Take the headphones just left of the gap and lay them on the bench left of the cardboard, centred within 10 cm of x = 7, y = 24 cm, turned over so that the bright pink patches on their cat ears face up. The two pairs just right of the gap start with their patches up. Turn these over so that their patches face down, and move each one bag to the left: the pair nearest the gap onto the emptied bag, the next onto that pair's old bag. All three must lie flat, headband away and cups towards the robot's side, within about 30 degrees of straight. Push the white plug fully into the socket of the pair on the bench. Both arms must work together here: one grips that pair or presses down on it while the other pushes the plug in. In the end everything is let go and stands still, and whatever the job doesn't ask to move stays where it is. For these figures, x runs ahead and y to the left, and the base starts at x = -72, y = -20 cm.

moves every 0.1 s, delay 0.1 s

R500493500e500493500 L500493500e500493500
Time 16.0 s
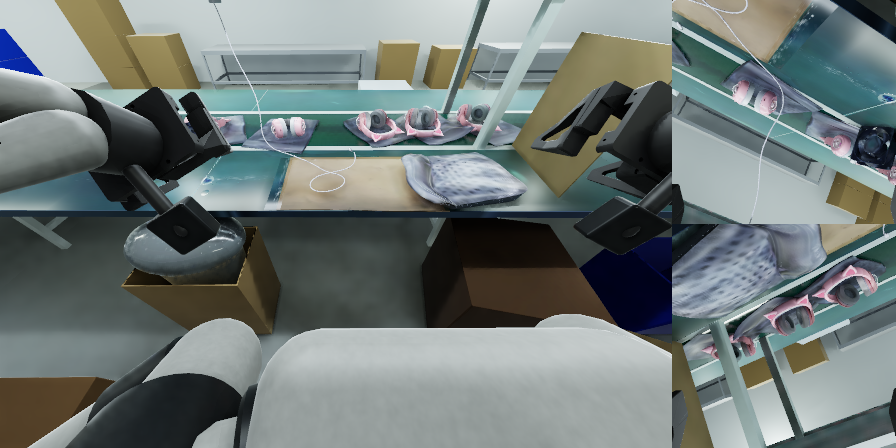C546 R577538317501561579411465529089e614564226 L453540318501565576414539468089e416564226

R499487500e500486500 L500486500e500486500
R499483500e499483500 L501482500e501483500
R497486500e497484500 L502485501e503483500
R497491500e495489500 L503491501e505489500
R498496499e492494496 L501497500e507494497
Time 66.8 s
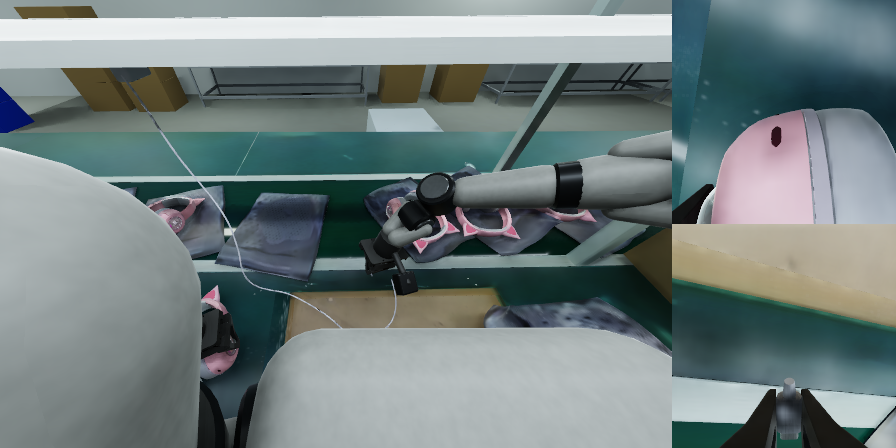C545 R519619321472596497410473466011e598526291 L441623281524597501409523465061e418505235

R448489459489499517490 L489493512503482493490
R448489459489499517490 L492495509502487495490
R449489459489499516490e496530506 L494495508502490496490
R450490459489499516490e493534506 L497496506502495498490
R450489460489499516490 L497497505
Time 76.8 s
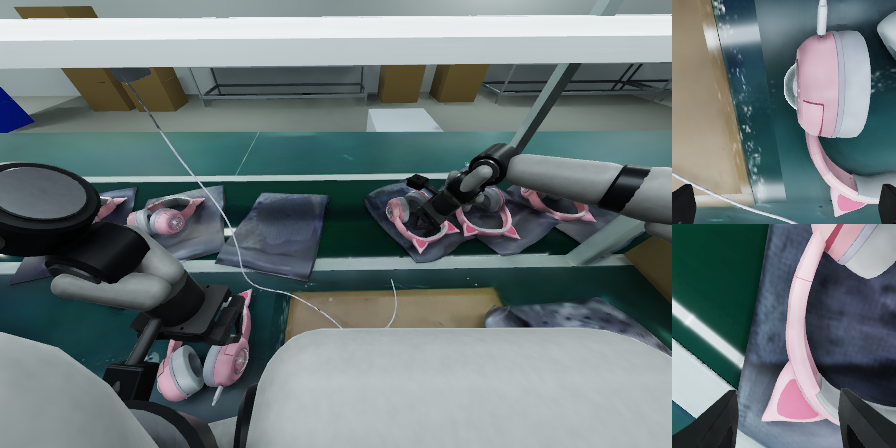C545 R561612359475594525575502566044e610533282 L451592277506599491401507509079e423501220

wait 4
R498504505
R496509510500501500500
R492516512
R491522509
R491525505
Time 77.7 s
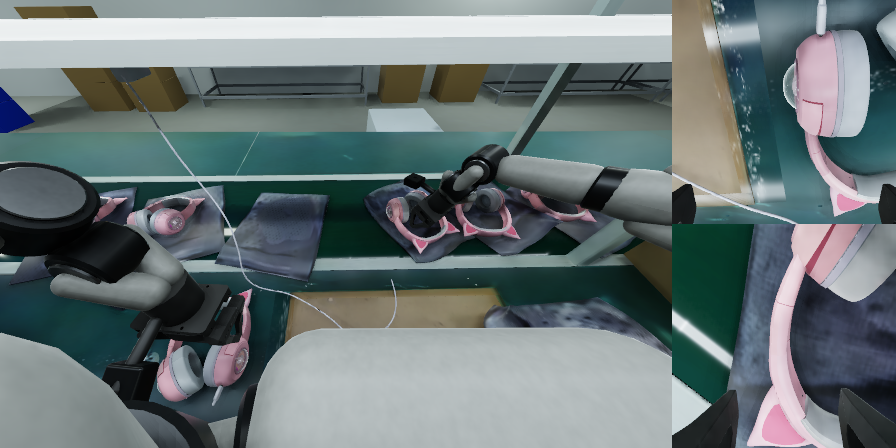C545 R560615363477594526576501564044e608536285 L451592277506599491401507509079e423501220

R491524505
R491523505
R491524504
R490522503
R491520502
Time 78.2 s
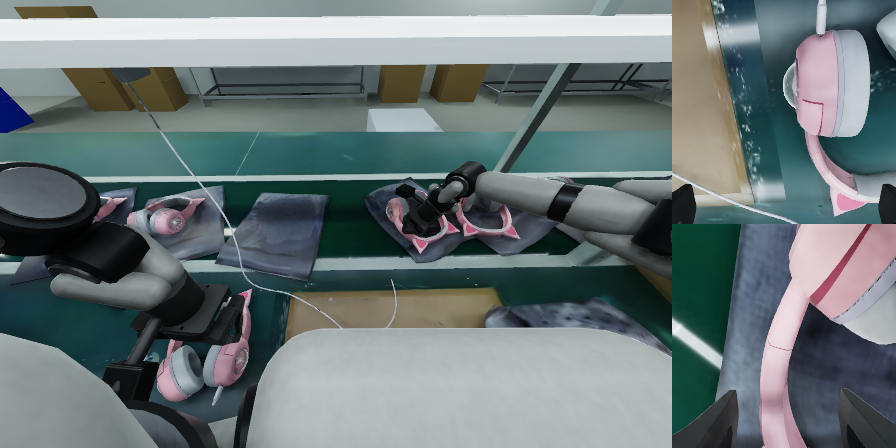C545 R558626367477594526577500564044e604543289 L451592277506599491401507509079e423501220

R493511500
R496505499
R498501499
R498501499
R498501499
R498501499
hold
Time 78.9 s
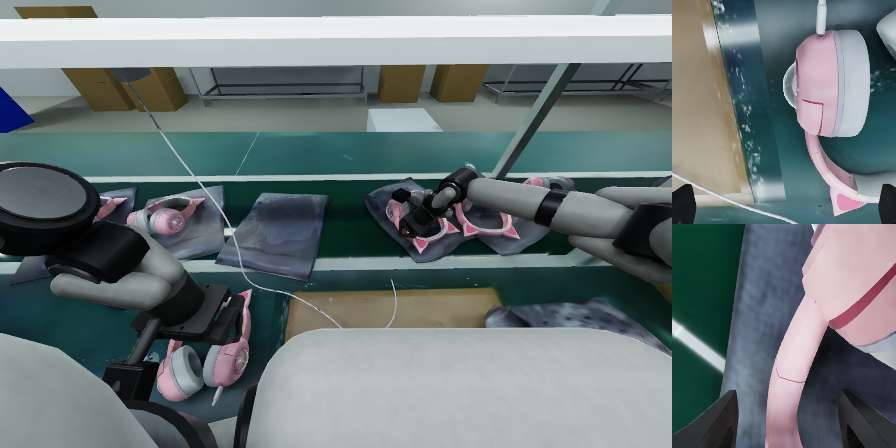C545 R556630367477594526576501565044e602546290 L451592277506599491401507509079e423501220

hold
hold
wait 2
R500499500500501501460
R500499500500501501460
R501499500500500500470
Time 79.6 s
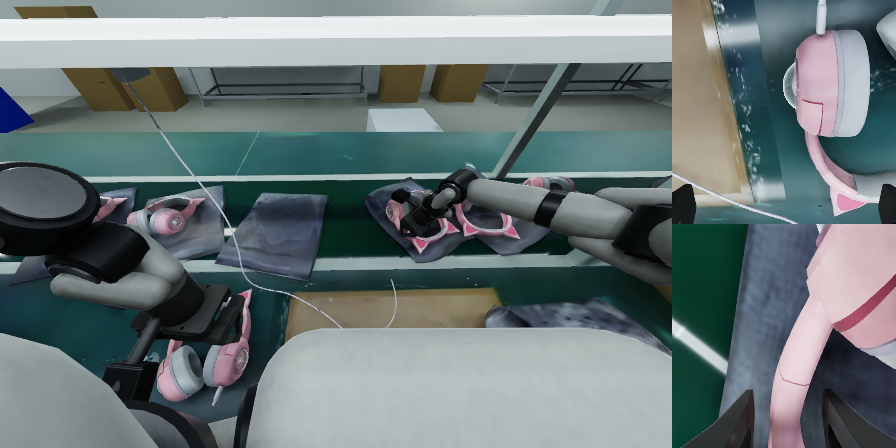C545 R556630367476594526576502565022e602546290 L451592277506599491401507509079e423501220

R501499500500500500486
R501499500500500500487
R500499500500500500487
R500490499 L496493496498497498500
R500481499501499501490 L492487492496495497500
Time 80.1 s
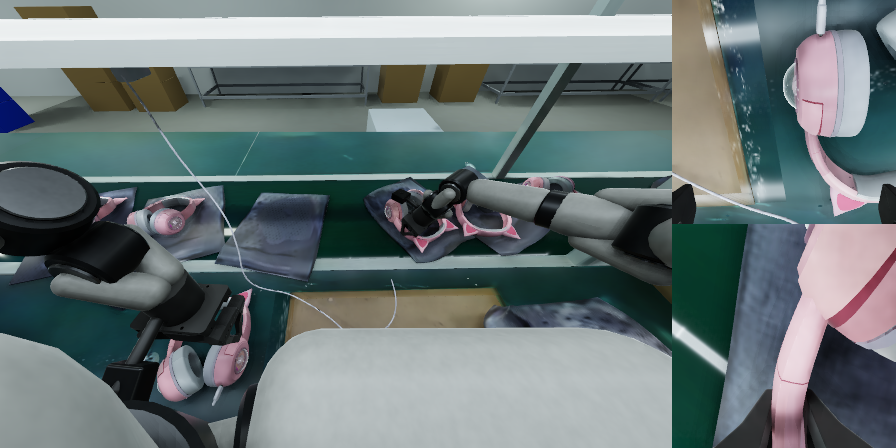C545 R556630367476594526576502565013e603546289 L451591277507599491401508509079e423501219

R500465498502498502490 L485479485493490494500
R501452499504497502490 L482474481490487492500
R496450495508492506490 L485475490488484490500
R490455490512488511490 L492480498486483488500
R489470485513486512490 L499487507484483488500
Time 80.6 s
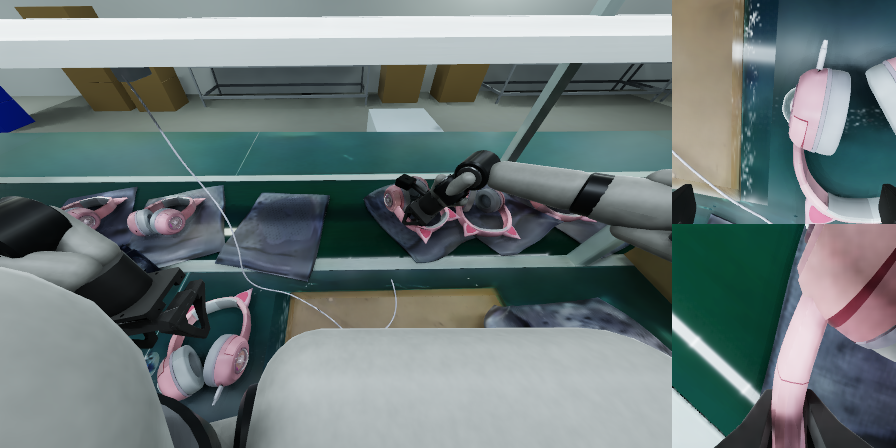C545 R552613364464589529570504572013e608537284 L445579274523595480403521487079e425499218

R491483484513485511490 L503491512483482488500
R489488483512485512490 L508495517483482487500
R487489480511485512490 L508497520483482487500
R486487482512485512490 L508498523483482488500
R485486483513485513490 L508498524483482488500
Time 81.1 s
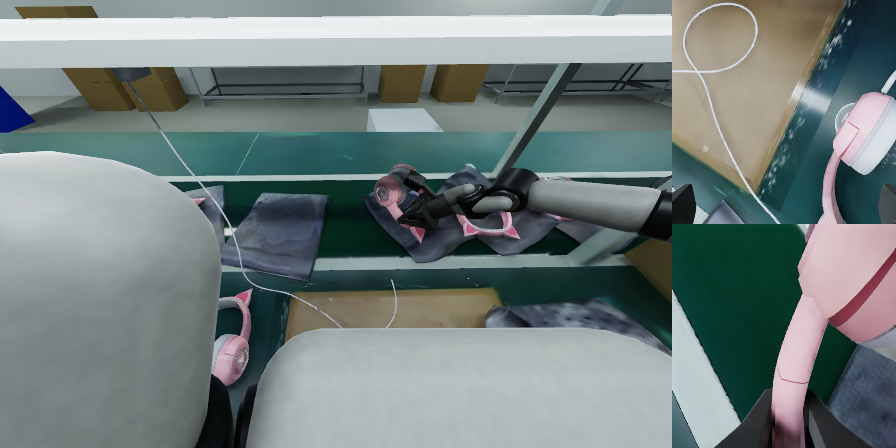C545 R544603356437570534547500588013e616532272 L448572285551580469418534453079e421496235

R484487482513485513490 L507498524483482488500
R484488481512485512490 L507497524483481489500
R483489481512485513490 L508496525484482489500e493512512
R481488482512484513490 L509495526484483489500e492513508
R480490485512485513490 L516495530485483487500
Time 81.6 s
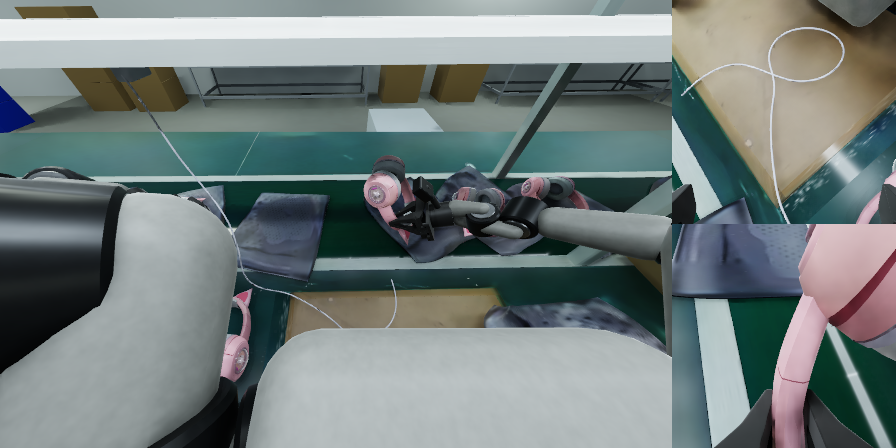C545 R533596345412541524520486597013e618536268 L453568301577557472449529419079e417500246

R479493487513485513490 L520496531485482487500
R473494486513484514490 L531498534486482488500
R471497485512484514490 L541497537486482488500
R468498486512484514490 L551499537488484488500
R466499487513484514490 L555502536489485489500
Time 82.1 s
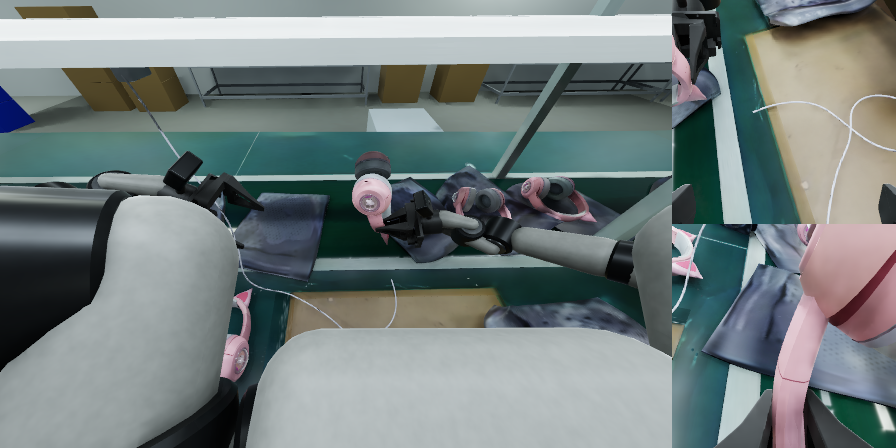C545 R523593339402519507500468595013e615549271 L467567317592536485479516404079e414507250

R468500489511486513490 L554504531490488490500
R471500490510488512490 L549504527491490491500
R479499493508491509490 L536503520494492494500
R484498495505493507490 L527501514496495496500
R492497499503497504490 L513501508498497498500
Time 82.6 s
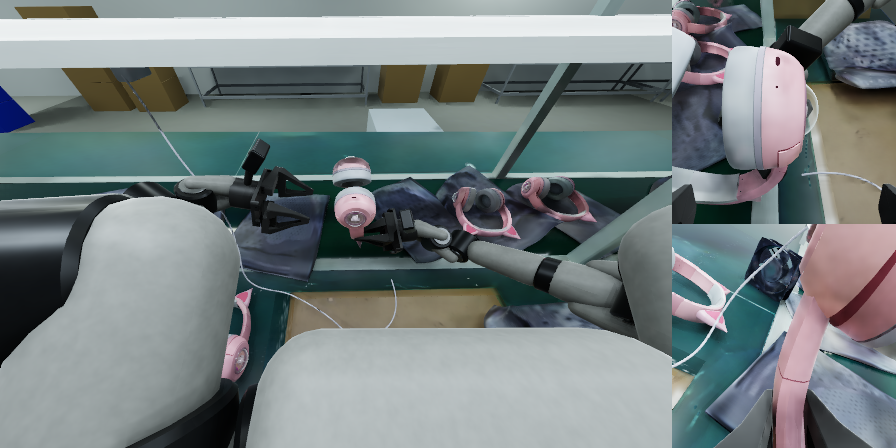C545 R510595333401501487488452587013e607566276 L489568331598522498498503400079e410520256

R496497501 L506501503
R500497502 L501502501
R500496502 L500502500
R499496502 L500502500
R500497502 L500502501
R500498502
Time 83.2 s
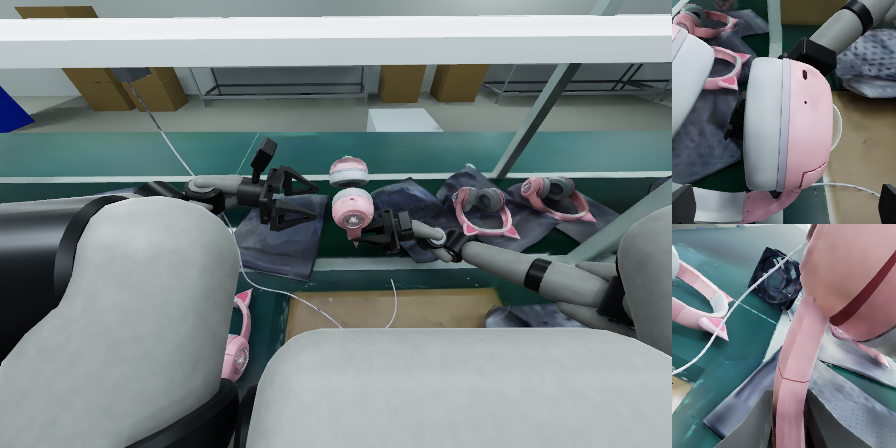C545 R509595333401499485487451586013e605568277 L492567333598520500499502400079e409522257

R499498501
R499498500
hold
hold
L510502499
L520503498501499501500
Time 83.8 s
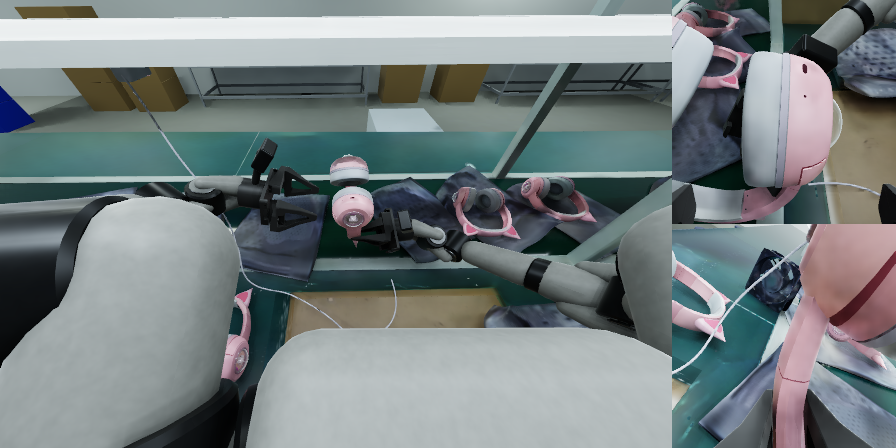C545 R509594333401499485488450586013e605568277 L492568333598521500500502400079e409523258

L529504496
L531505497502499500500
L531505499
L529505499
L526504500
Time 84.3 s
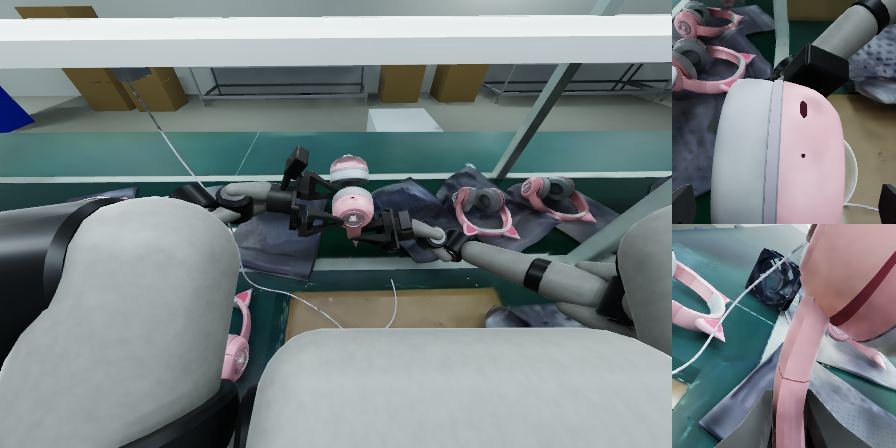C545 R509594333401499485488450586013e605568277 L506571332597522503502505400079e409530261

L524504500
L514502500499501499466e504505509
L506500499499501499466e503496505
L499496503502500500479
R500499502 L499495502502501500484
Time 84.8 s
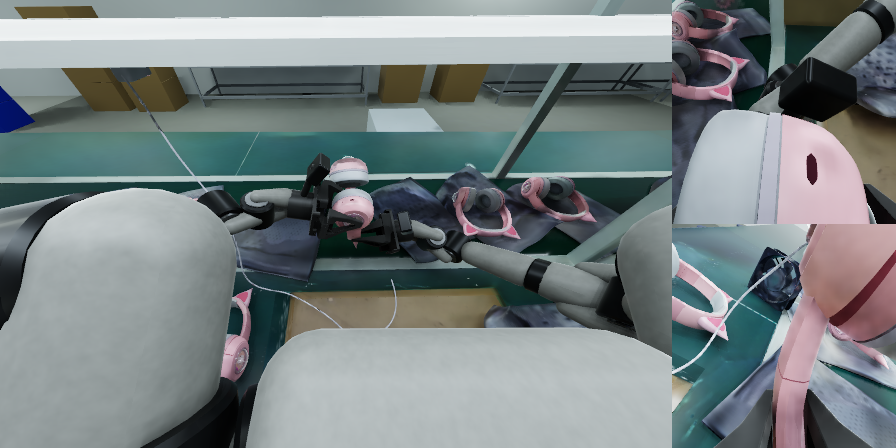C545 R509595333401499485487450586013e605568277 L513574331598521502502502400062e410536264

L499496501501501500484
L499496501501501500484
L499497501
L499498501
hold
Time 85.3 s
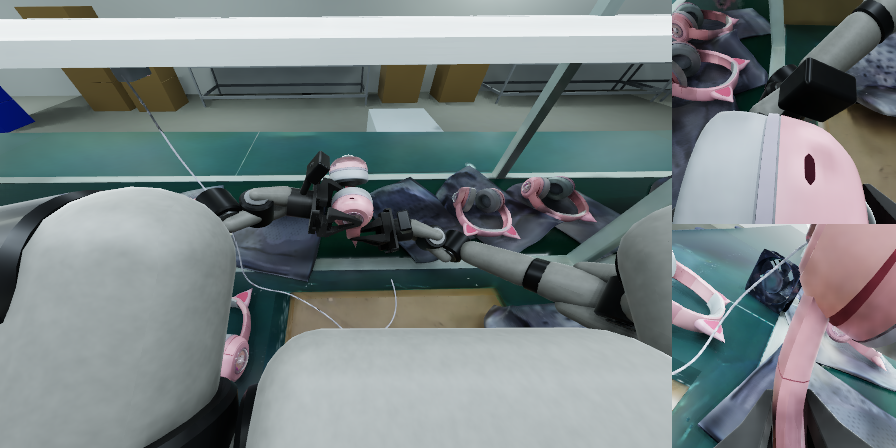C545 R508594333401499485488450586013e605569277 L513573332598521502501503400062e411535265

hold
hold
R500499499500500500532
R500499500500500500532
R501501500500500499526
R501500499500500500507 L501499499
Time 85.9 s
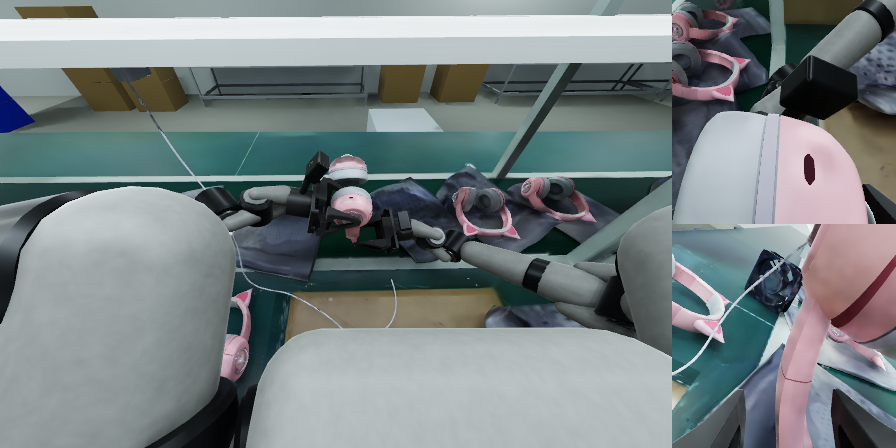C545 R508594333401498485488450586040e605568277 L513573332598521502501503400062e411535265

hold
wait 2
R509500501
R517500502
R532502506499501499500
R543503509499502498500
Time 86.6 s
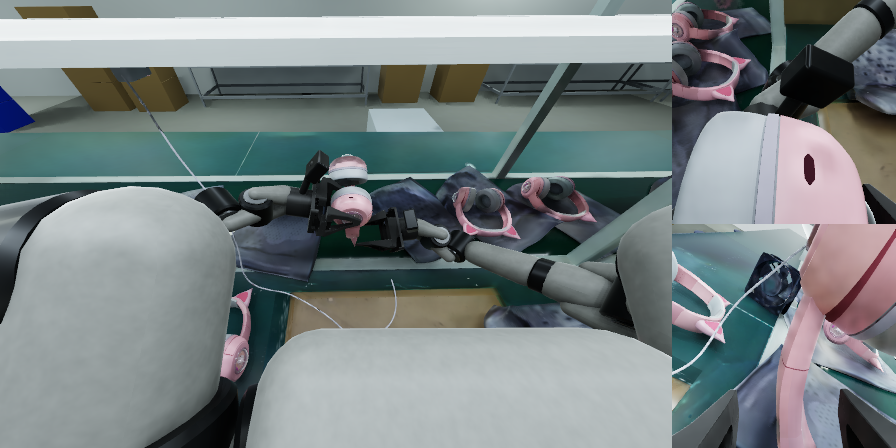C545 R513593334401497485488450586044e606567276 L513573332598521502501503400062e411535265

R541505514494508494500 L497502502502501503490
R534506516489514491500 L493504505503503506490e502492504
R527505516486517490500 L487509510505506512490e503492507
R524504515487517490500 L484510515507508515490
R523504516487517491500 L481511519509510518490
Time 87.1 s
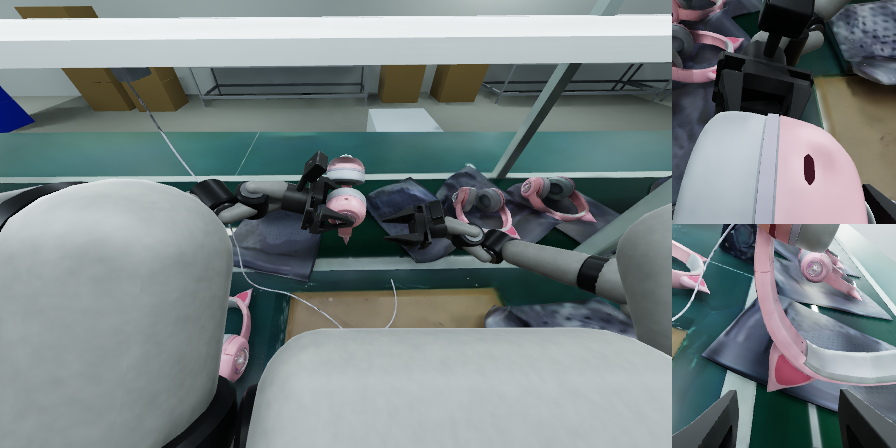C545 R531597341401509505501465594044e614555271 L509576334595532497494508400062e411534266

R523503516487517491500 L478514520509511519490
R523504516486517490500 L477515521509512520490
R523503516487517490500 L477515521509512520490
R524503516487517490500 L477514522509511520490
R523503515487517491500 L477513522510511520490
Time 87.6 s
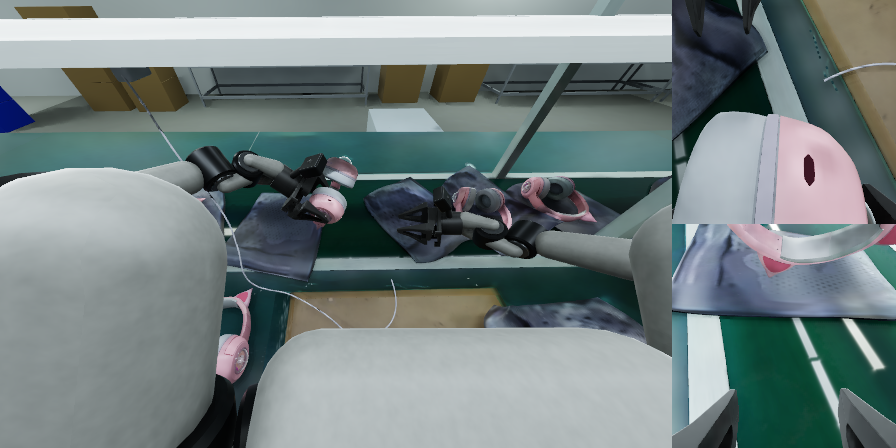C545 R543600350409530530527486595044e618541267 L497584344576563486469517407062e414536273

R523503515487517491500 L476514521510512520490
R522503515487517490500 L476514520510512520490
R522503516487517490500 L473517519510511520490
R521502516487516491500 L470518518510512519490
R521502515487516491500 L466521517509512519490
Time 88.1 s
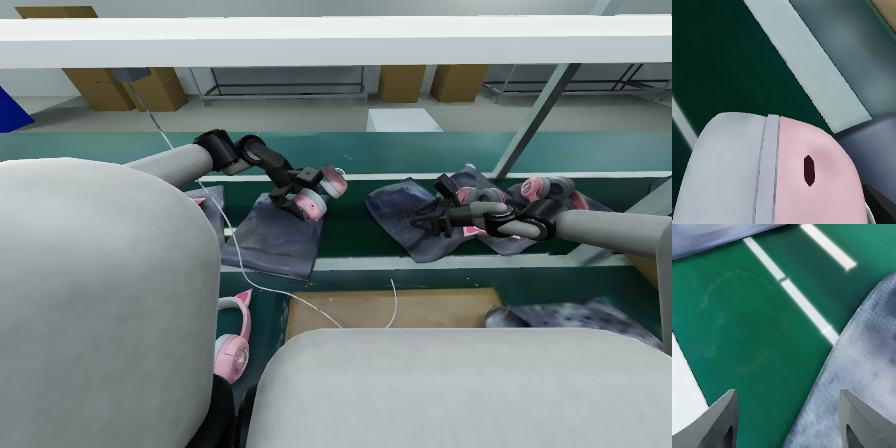C545 R555603358429554545555502584044e619532265 L483594353545588486443516419062e418538280

R520502515487517491500 L464524516509511520490
R517502516488516491500 L461526514510511520490e505496506
R517501517488516491500 L459528512510512520490e504495504
R520502518488517491500 L459528513510511519490
R519502517488516491500 L461527514510511518490
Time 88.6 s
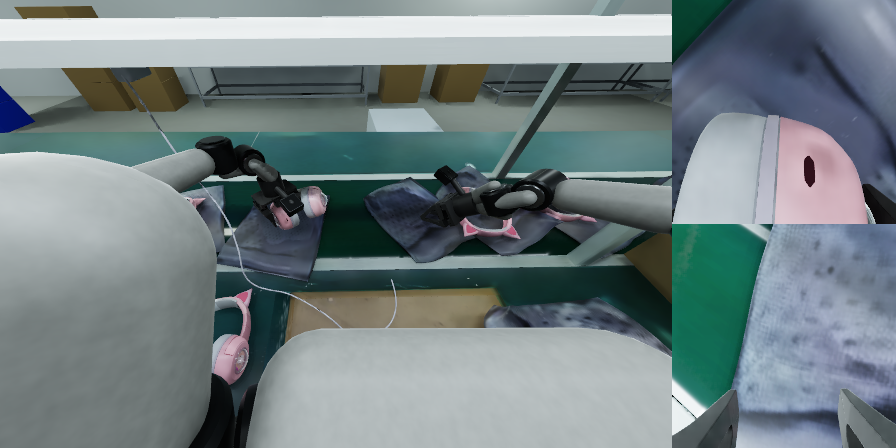C545 R567606364455576547578509562044e616529270 L462608359508600495424503436062e420539282

R518503517487516492500 L468530510508509515490
R517502517487516492500 L475532506505507512490
R514501516489514492500 L488530501502504506490
R510501513490512493500 L498526500
R506501510493509496500 L502522501
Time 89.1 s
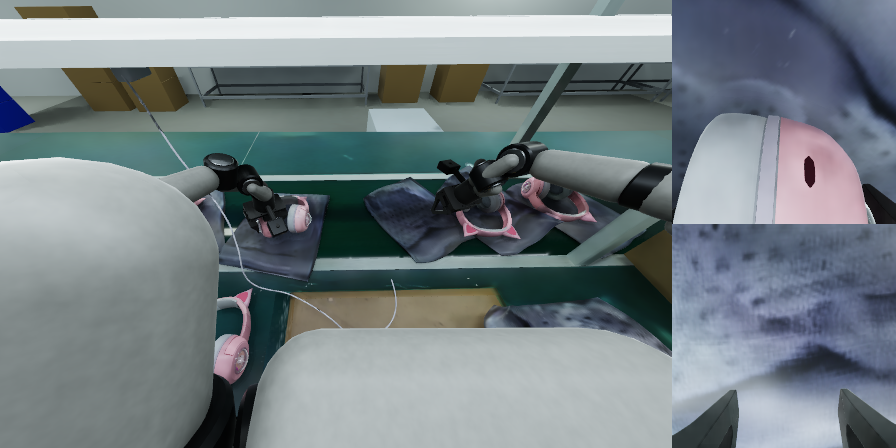C545 R579608371481591538594506535044e611533280 L448621363486599506417491445062e421543283

R503501508495506497500 L502520501
R500500504497503498500 L502512501
R497499502 L502505501
R497499501 L501502501
L501501501
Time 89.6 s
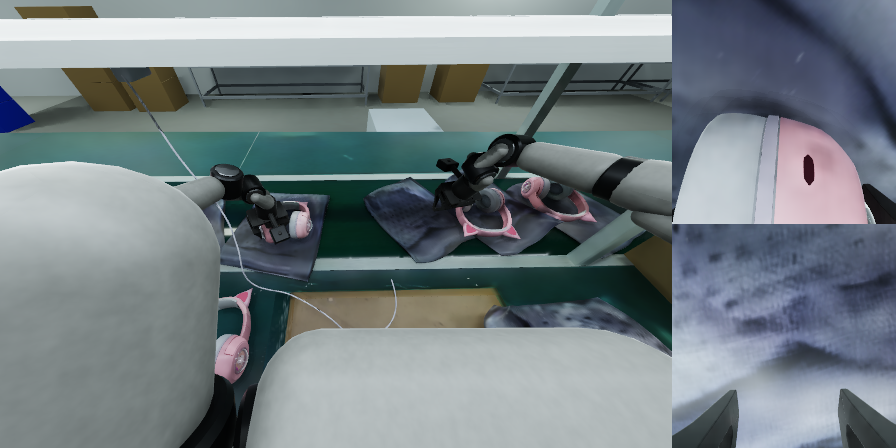C545 R581609374487593533596504527044e607534286 L448627363486599506417492445062e422547284

Re498495501 L502501501
Re498495501 L501502501
R499498500
R498499500
hold
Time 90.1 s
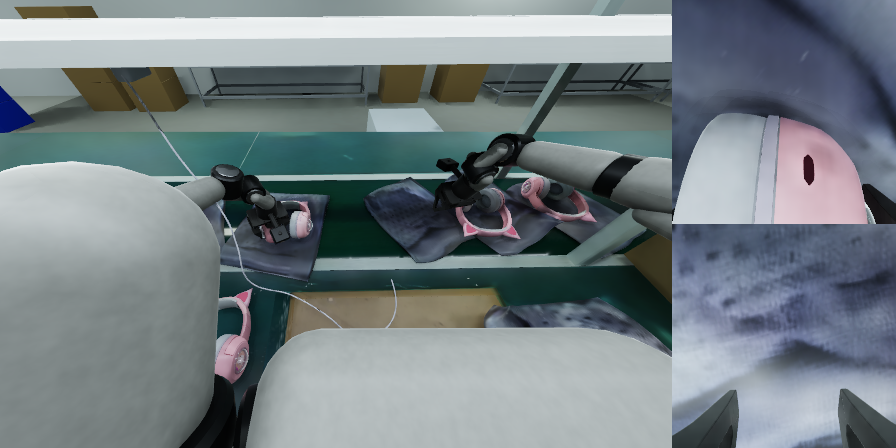C545 R581609374488594533596503527044e607533286 L448627364487599506417492445062e422547284

hold
hold
hold
hold
hold
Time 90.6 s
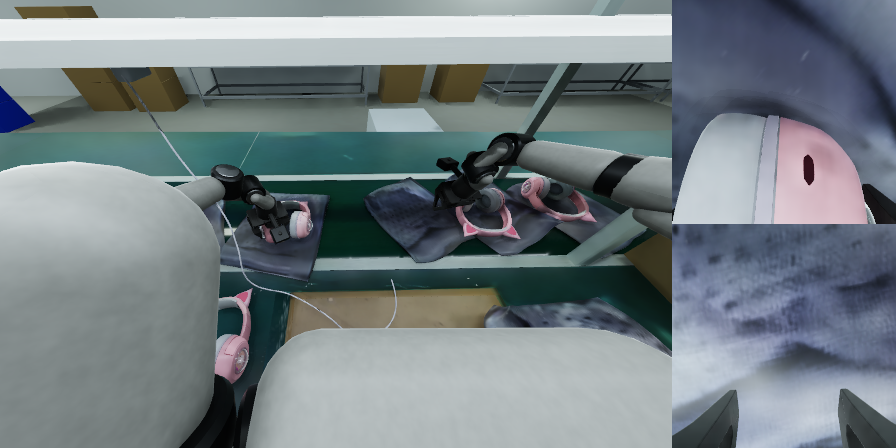C545 R581608374488593533596503527044e607533286 L448627364487599506417492445062e422547284

hold
L501499500500501500519
L501499500500501500519
L500500500500500500516
hold
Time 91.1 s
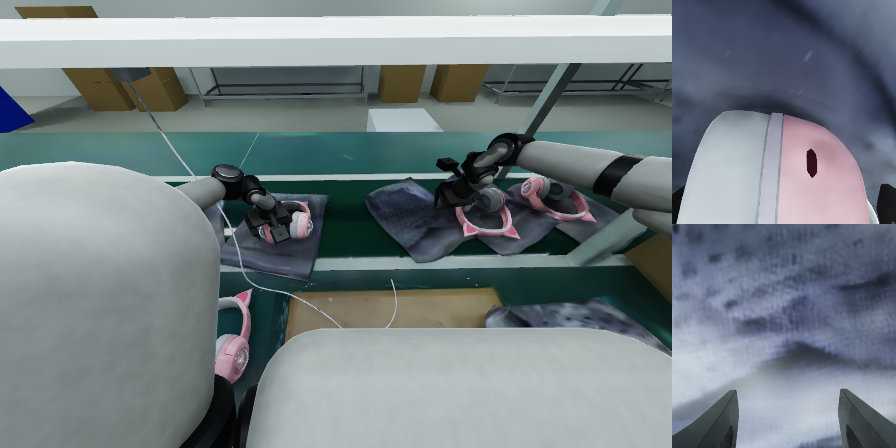C545 R581609374488594533596503527044e607533286 L448628364487599507416493446078e422547284

hold
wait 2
L501490499
L502481498
L504465497
L502455498
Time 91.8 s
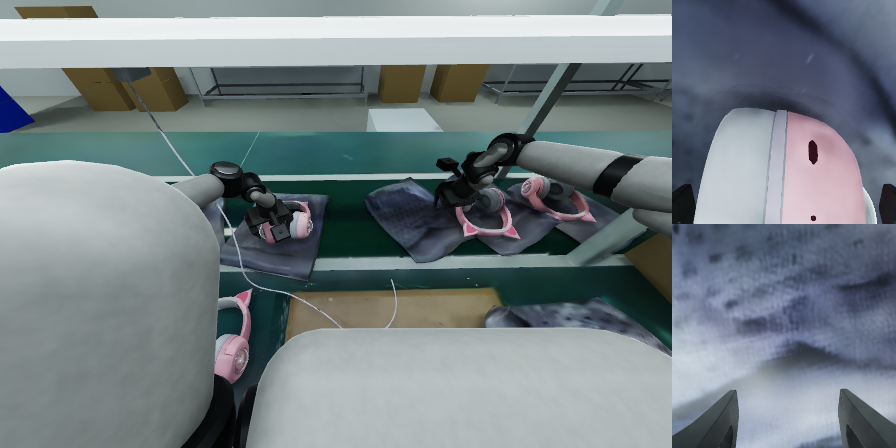C545 R581609374488594533596503527044e607533286 L450624363488599506416493446079e421545283

L509454494498497497500
L515459490495494492500
L521470485492491486500
L524476483491489483500
L525479483490489482500
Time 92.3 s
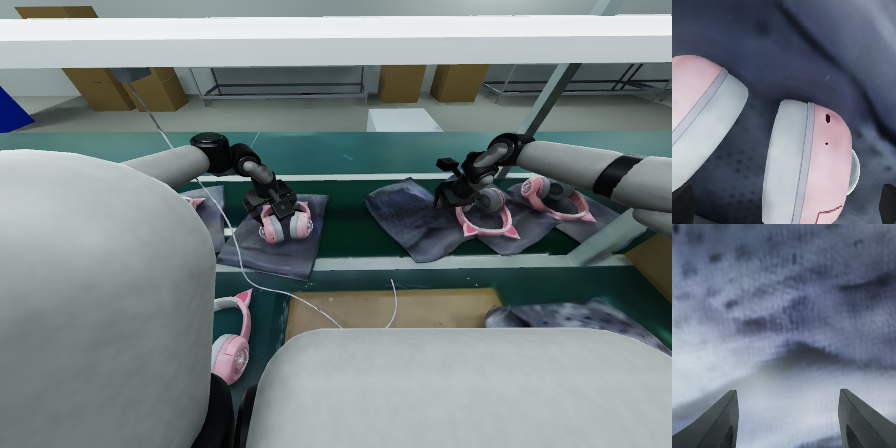C545 R581609374488594533596503527044e607533286 L459606358504600498421502439079e419535280

L526479483489489482500
L526478483490489482500e497486493
L526478483490490482500e497485492
L526478484490489481500
L527478485490489481500
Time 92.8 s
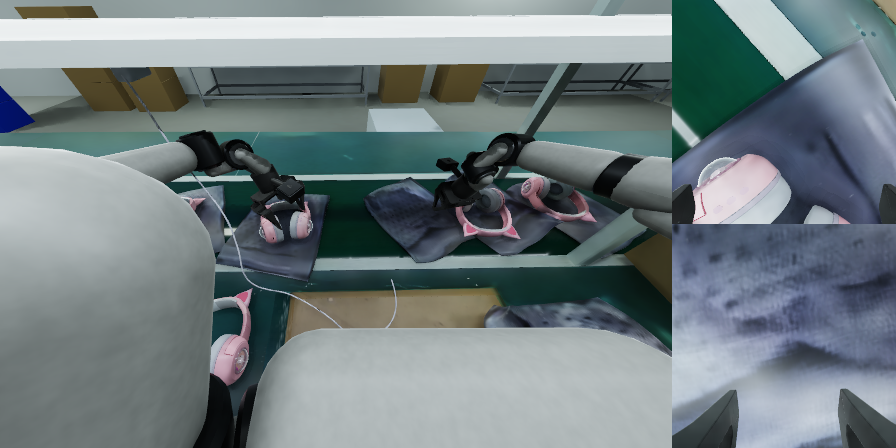C545 R581609374488594533596503527044e607533286 L473596349539591484436514424079e417531277

L526481483490489481500
L526482483490489481500
L524484482489489480500
L523484483489489480500
L521485483488489481500
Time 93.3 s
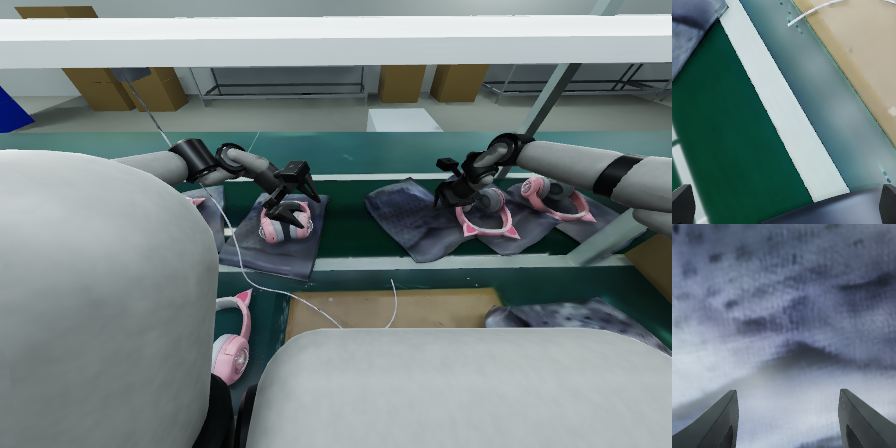C545 R581609374488594533596503527044e607533286 L488585342571567481458519411079e415529272

L521485483488489481500
L521485484489489481500
L521485484489489481500
L521484484489490480500
L521483484489490480500
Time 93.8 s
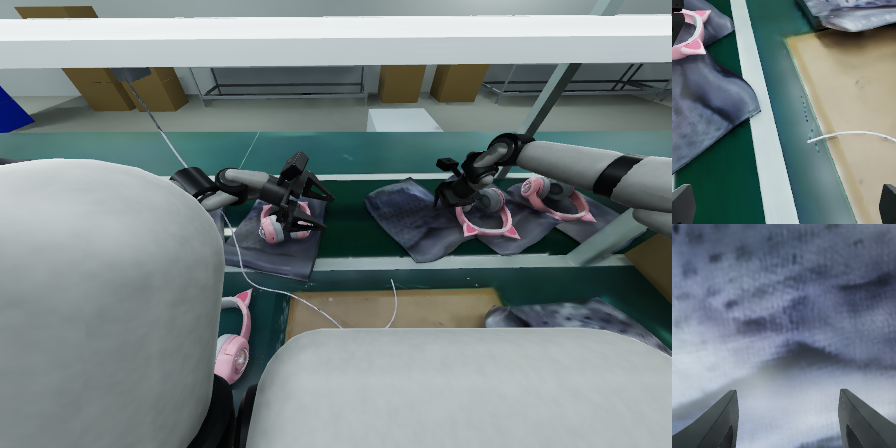C545 R581609374488594533596503527044e607533286 L499577334593535487482511402079e413528267

L518485486490490482500
L516487487492492484500
L512490491494494488500
L509492493495495491500
L504494497497497495500
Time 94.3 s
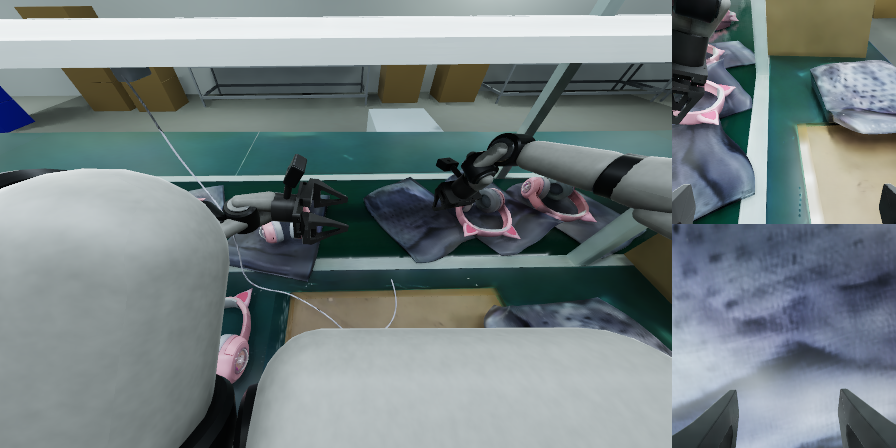C545 R581609374488594533596503527044e607533286 L508570328600507498498499400079e412529263

L501497499
hold
hold
B501496500
B501491500
B501486500
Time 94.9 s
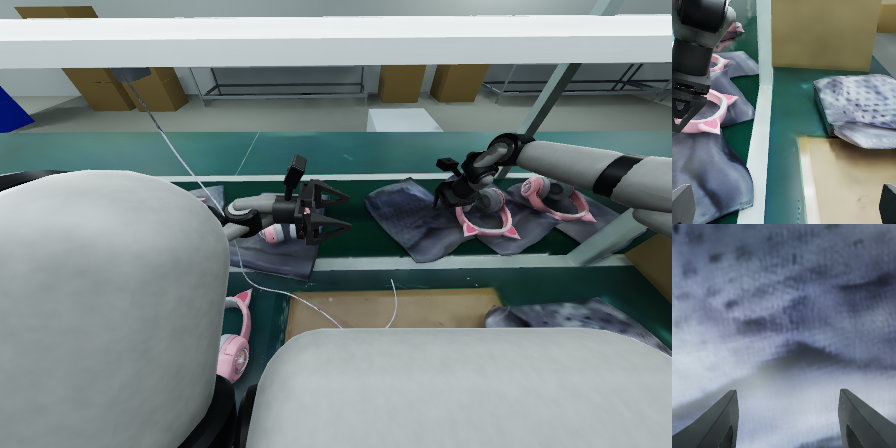C545 R581609374488594533596503527044e607533286 L508570328600505499499498400079e412529263

B501482500
B501481500
B501481500
B502481501
B502481501
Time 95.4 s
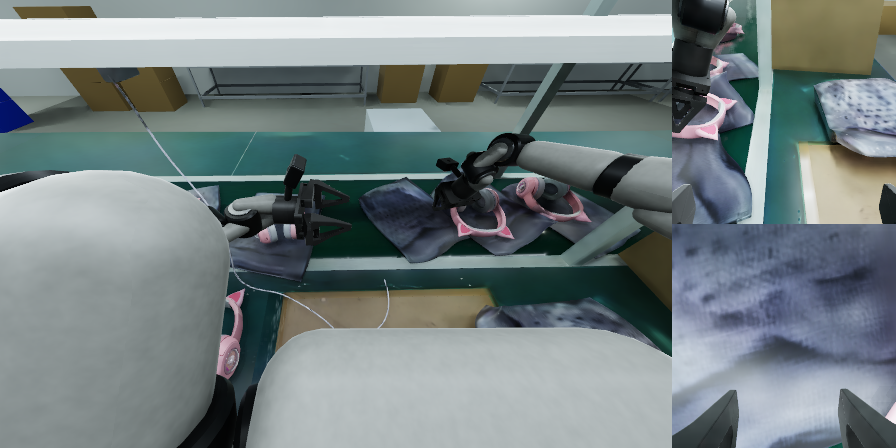C546 R579612376487594533596503528044e606536289 L506572330600505500500498400079e411532264

B502481500
B502481500
B501481500
B501481501
B501481501
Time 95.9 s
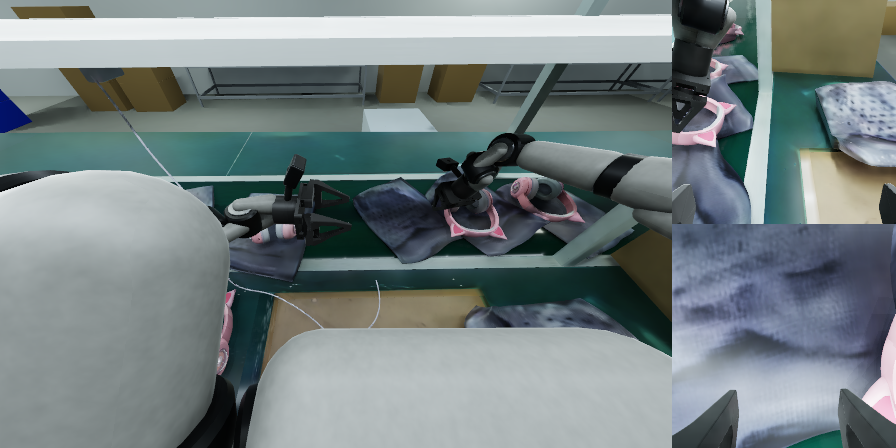C546 R580611375488594533596503527044e606536287 L507572329600505499499498400079e411532264

B502481500
B502481500
B502481501
B502481501
B501481501
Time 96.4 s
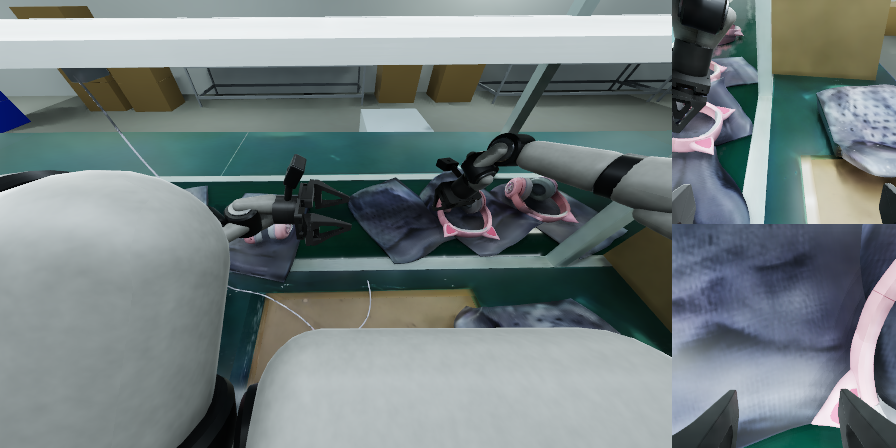C546 R580612371487594533596503527044e607537283 L507573324600505500500498400079e411533259

B501481501
B501481501
B501481500
B502481500
B502481501
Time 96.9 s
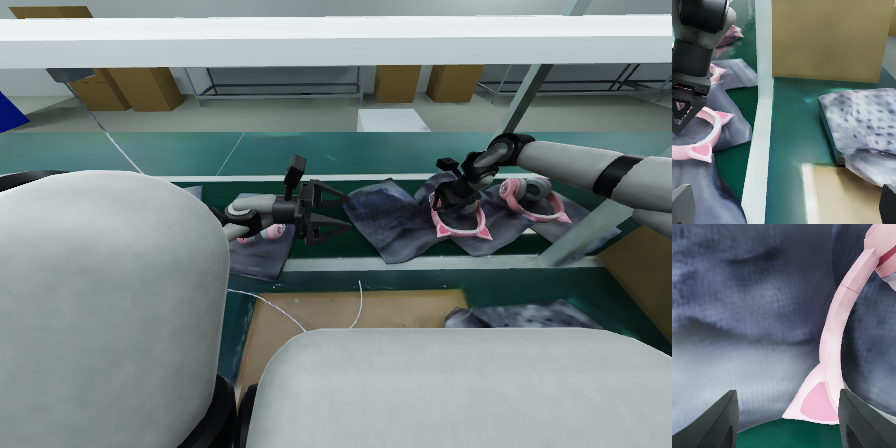C546 R581609371487594533596503528044e608533283 L508570324600505500500498400079e413529258

B502481501
B502481501
B501481500
B501486500
B501491500
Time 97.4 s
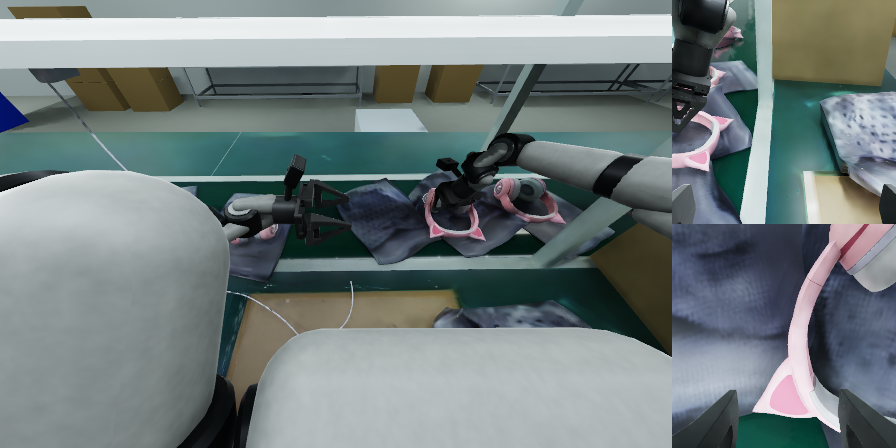C546 R583609374487594533596503527044e609533286 L510570327600505499500498400079e413529262

hold
hold
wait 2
R499506504500502500500
R498513507500504500500
R495521512500506500500
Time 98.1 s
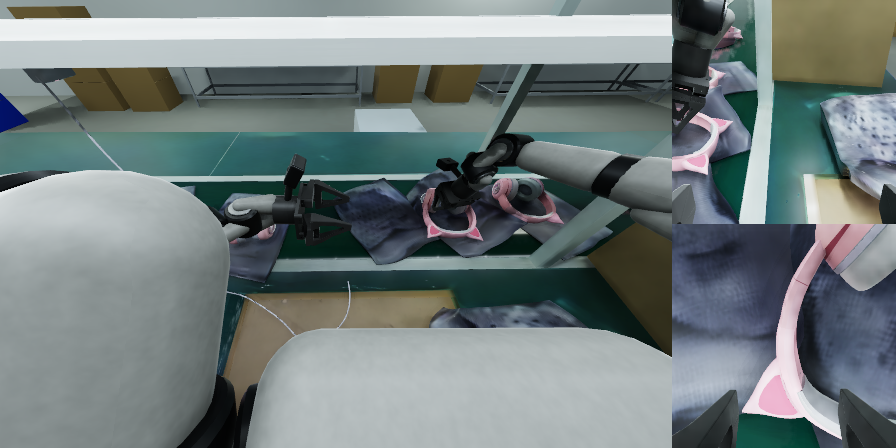C546 R575614376488593534597503525044e600539288 L502574329600505499499498400079e406534264

R493528513499507500500
R493529512499505500500e482512516
R493526510e483507514
R495522509
R495517513
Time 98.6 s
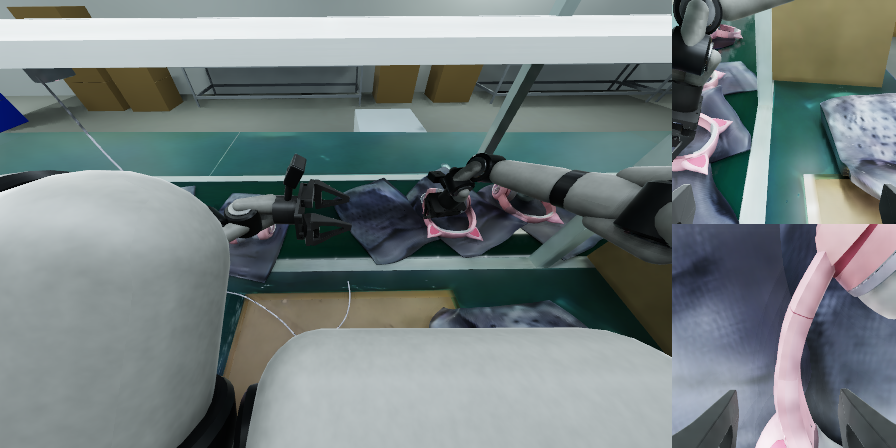C546 R573628381491594533598503517044e594546295 L502574329600505499499498400079e406534264

R495518510
R496521505
R497513503
R498504502
hold
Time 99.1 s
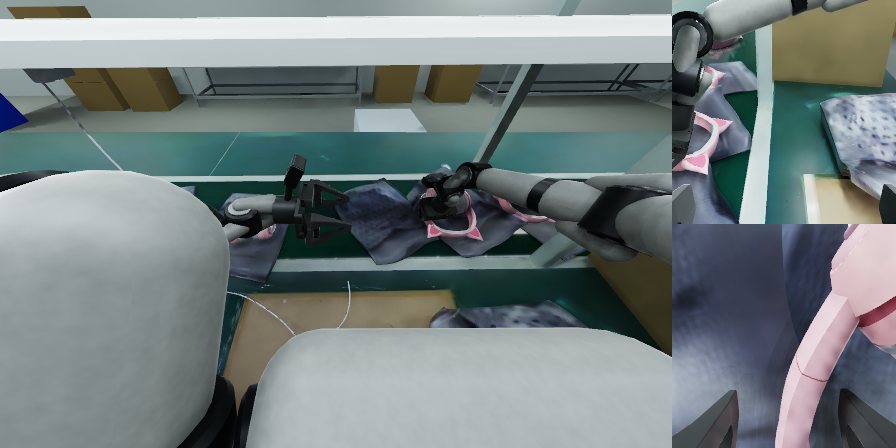C546 R572635384491594533598504518044e589550298 L502574329600505499499498400079e406534264

hold
hold
hold
hold
hold
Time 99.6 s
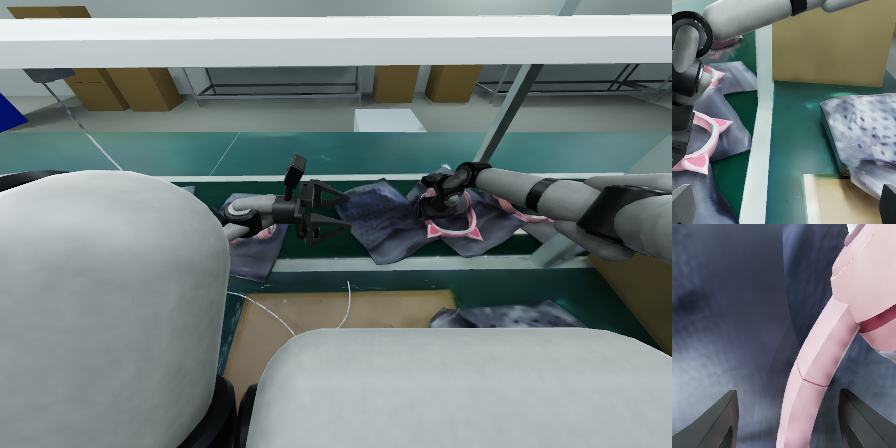C546 R572635385491594534598503518044e589550298 L502574329600505499499498400079e406534264

R500499500500500500460
R500500500500500500460
R500500500500500500470
R500500499500500500485
R499499499500500500487
